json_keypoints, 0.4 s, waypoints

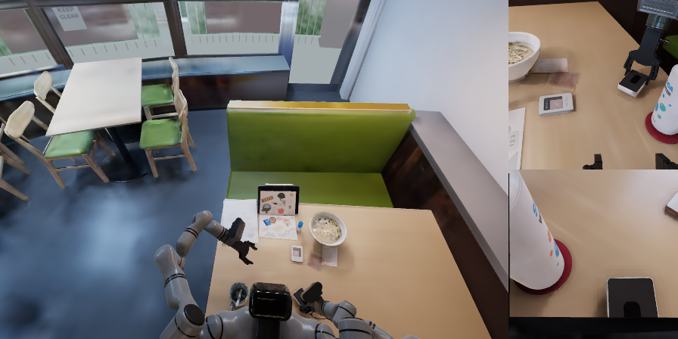R 175 -209 32, 27 21 -94, 62 -79 0, 60. L 341 63 157, -16 -69 -71, -97 23 -1, 64. Camera -73 56 1288, 65 2 -76, 6 -100 2
{"right": {"points": [143.3, -234.6, 145.2, 150.5, -177.5, 32.5, 199.8, -240.5, 32.2]}, "left": {"points": [359.4, 145.7, 241.8, 299.6, 72.8, 156.4, 381.7, 53.6, 156.9]}}

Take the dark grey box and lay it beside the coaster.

{"right": {"points": [143.0, -235.0, 133.9, 161.4, -192.3, 21.1, 188.4, -226.8, 21.0]}, "left": {"points": [359.6, 145.9, 241.5, 299.1, 73.0, 156.3, 382.5, 53.8, 156.5]}}
